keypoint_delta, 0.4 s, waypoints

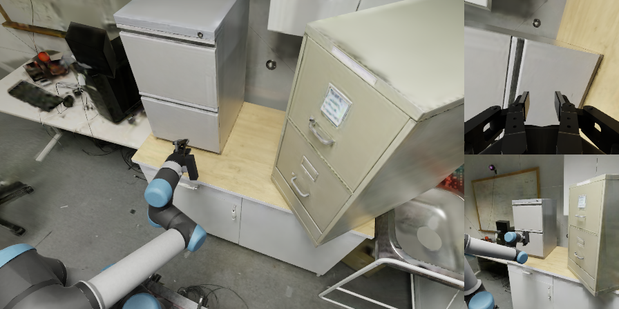R -174 779 640, 16 34 93, 12 93 -36, 33. Camera 1102, 0 79 61, 100 -1 0

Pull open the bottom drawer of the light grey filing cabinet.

R476559667539385476531364528
